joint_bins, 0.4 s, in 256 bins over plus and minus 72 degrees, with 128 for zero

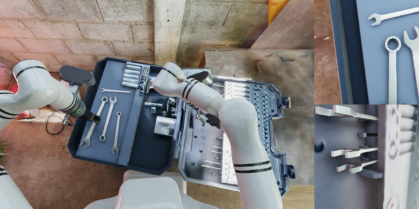R joints 98 94 -162 -43 -85 -120 239, 297 -266 62, -29 -70 -65, -9 -66 75, 50. L joints -60 -58 112 95 84 105 -216, 306 240 66, -1 0 -100, -29 -96 0, 26. Camera 152 0 705, 33 -1 -94, 1 -100 1

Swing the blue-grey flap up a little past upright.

126 127 128 124 128 130 131 206 129 127 129 129 129 127 128 103
